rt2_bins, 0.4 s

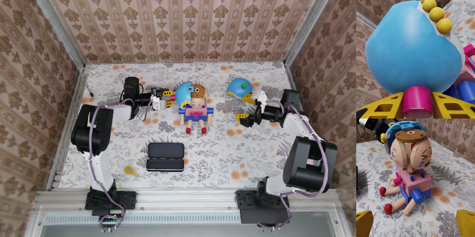R 330 -231 185, 42 86 -28, 90 -44 1, 81. L 408 53 154, 20 -97 -17, -70 -2 -71, 24. Camera -154 6 958, 49 2 -87, 0 -100 -3

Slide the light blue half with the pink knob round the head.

0 128 128 128 128 128 128 33 127 125 128 128 128 128 255
